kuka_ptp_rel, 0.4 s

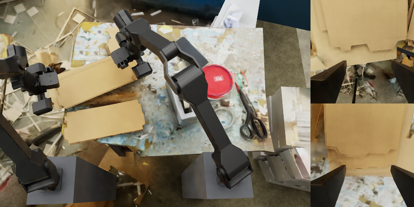R joints 32 150 118 -48 -6 -84, 440 29 77, 10 19 -98, 88 44 17, 66. L joints 17 118 58 -30 8 91, 313 340 71, 4 -13 -99, -96 -26 0, 66. Camera -59 -57 982, 34 0 -94, -3 -100 -1

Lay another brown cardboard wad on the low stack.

R: PTP_REL {A1 0.43, A2 2.00, A3 -0.55, A4 2.57, A5 0.08, A6 0.41}
R: GRIP(65.8)
L: PTP_REL {A1 -0.47, A2 3.03, A3 -0.52, A4 3.57, A5 0.01, A6 -0.45}
L: GRIP(66.4)
